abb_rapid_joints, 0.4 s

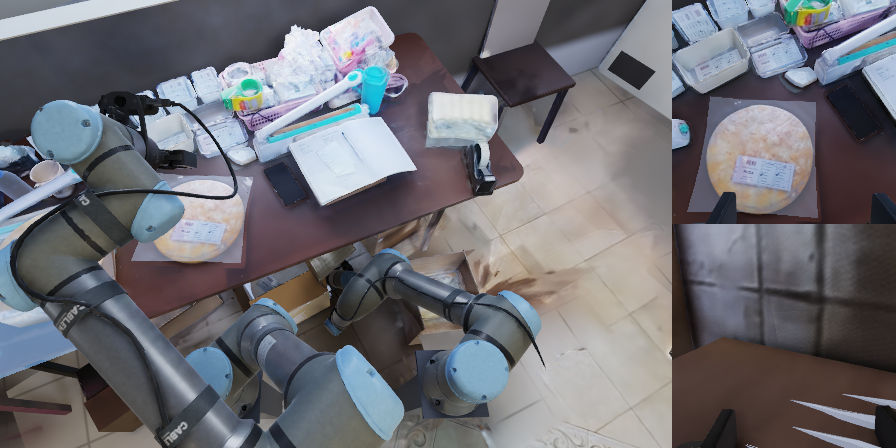R joints -46 -218 -43 28 94 -255, 538 75 -628, 39 44 -81, -75 -37 -56, 87. L joints -46 -53 -109 -85 71 41, 375 339 444, 51 1 -86, 0 -100 -1, 87. Camera -105 16 1074, 47 -1 -88, -3 -100 0
T_ROB_R: MoveAbsJ [-46.1,-218.3,-42.5,27.9,93.6,-255.5], vmax, fine, tool0;
T_ROB_R: g_MoveTo 87.4;
T_ROB_L: MoveAbsJ [-45.5,-53.0,-109.0,-85.2,71.2,40.6], vmax, fine, tool0;
T_ROB_L: g_MoveTo 87.3;

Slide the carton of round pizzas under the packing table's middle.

T_ROB_R: MoveAbsJ [-44.6,-218.1,-42.8,28.4,92.9,-253.9], vmax, fine, tool0;
T_ROB_R: g_MoveTo 87.5;
T_ROB_L: g_MoveTo 87.4;
